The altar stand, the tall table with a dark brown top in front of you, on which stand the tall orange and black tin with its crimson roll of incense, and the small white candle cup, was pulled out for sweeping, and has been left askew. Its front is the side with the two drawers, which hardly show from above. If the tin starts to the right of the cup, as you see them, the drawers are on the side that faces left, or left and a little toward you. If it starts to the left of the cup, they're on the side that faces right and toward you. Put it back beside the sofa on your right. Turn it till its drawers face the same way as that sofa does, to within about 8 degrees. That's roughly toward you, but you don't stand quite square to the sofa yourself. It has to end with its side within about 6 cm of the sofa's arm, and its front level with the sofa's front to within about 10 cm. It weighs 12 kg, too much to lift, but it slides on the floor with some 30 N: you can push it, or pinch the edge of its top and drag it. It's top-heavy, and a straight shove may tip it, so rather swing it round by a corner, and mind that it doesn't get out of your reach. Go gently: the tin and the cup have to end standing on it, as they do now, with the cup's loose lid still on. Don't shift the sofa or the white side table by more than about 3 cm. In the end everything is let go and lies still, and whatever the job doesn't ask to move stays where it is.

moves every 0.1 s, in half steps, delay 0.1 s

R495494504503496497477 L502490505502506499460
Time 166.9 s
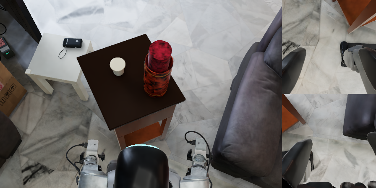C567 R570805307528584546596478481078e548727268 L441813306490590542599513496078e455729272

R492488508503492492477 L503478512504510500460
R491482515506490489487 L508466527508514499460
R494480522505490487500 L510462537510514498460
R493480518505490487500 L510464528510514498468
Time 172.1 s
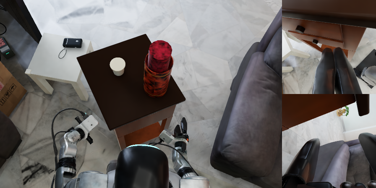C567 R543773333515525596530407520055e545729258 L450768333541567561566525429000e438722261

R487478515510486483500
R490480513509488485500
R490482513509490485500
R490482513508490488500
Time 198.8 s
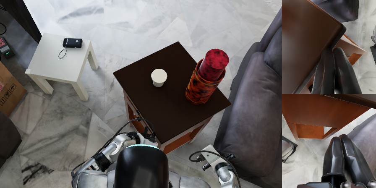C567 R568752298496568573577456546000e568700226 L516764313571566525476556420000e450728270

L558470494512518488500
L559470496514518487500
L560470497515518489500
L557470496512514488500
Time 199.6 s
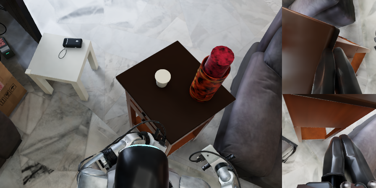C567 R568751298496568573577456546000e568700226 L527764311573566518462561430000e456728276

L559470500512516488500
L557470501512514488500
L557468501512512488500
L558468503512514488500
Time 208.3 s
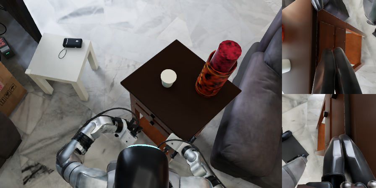C567 R534765313471570565562461569000e564718245 L501753319575566506447565445000e439716282

R555492526509512481500
R565490528511516480500
R575490530512518477500
R581488530513522479500
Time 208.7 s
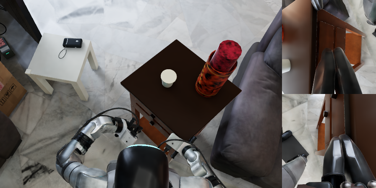C567 R535765313472570565562461568000e564718245 L501753319575566506447565445000e439716282

R583486529513524481500
R582484527514526483500
R580482528513526485500
R573482527513524485500
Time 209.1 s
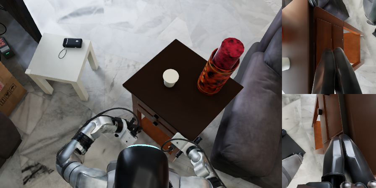C567 R541765314479570568566459563000e564718243 L501753319575566506447565445000e439716282

R573480527513524485500
R578478529515526485500
R576480530515524485500
R577478531515526485500
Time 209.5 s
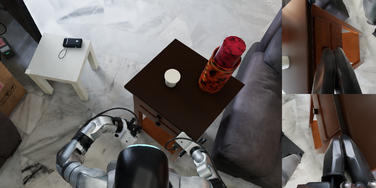C567 R546765314483570570571459558000e564717242 L501753319575566506447565445000e439716282

R577476531515526485500
R570474530516524486500
R571472532516524486500
R574470533516524486500
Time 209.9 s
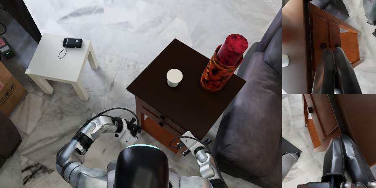C567 R552765314490570571575459552000e564717242 L501753319575566506447565445000e439716282

R572470534518524486500
R573468536518524486500
R571466536518524486500
R565466537518522486500
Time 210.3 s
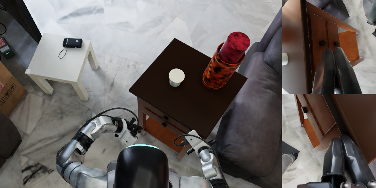C567 R558766315496570571578458546000e564717242 L501753319575566506447565445000e439716282

R565464539519522487500
R569462542520524487500
R566462541520522487500
R567460543520522485500
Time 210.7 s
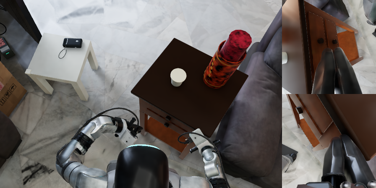C567 R562766316500570572582458540000e564717242 L501753319575566506447565445000e439716282

R565458543520522487500
R558456542520520487500
R560454546520520487500
R562454547520520487500
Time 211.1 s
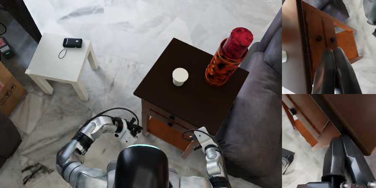C567 R568766317508569572585457532000e564718243 L501753319575566506447565445000e439716282

R560454546522518486500
R559452548523518488500
R557450549523516488500
R552450549521516488500
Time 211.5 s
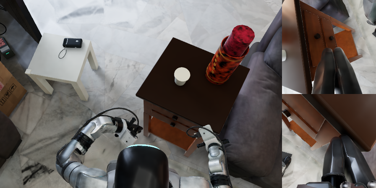C567 R574766319514569571587457524000e564719245 L501753319575566506447565445000e439716282

R548448549521514488500
R545448548523512488500
R531456541519508489500
R516466532516504493500
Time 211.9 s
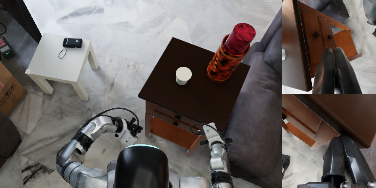C567 R578766320519569570588457519000e564719247 L501753319575566506447565445000e439716282

R508470529513502494500
R502478523510500498500
R495484518506498499500
R494486516506498499500
